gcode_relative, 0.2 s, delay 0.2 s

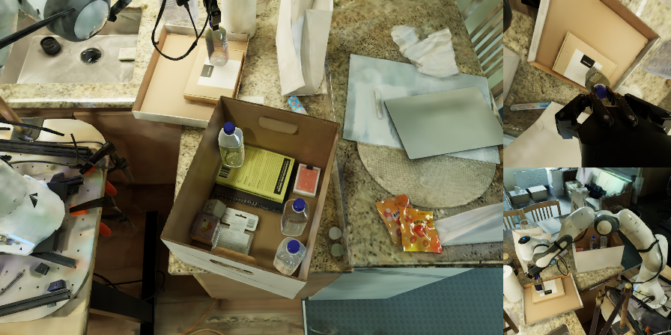R 445 584 197, 4 1 -100, -28 96 0, 30. Camera 499 -314 976, 3 45 -89, 100 -7 1

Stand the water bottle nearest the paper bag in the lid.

G91 G1 X-0.5 Y-0.9 Z2.1 A0.0 B0.0 C0.0 S57.0
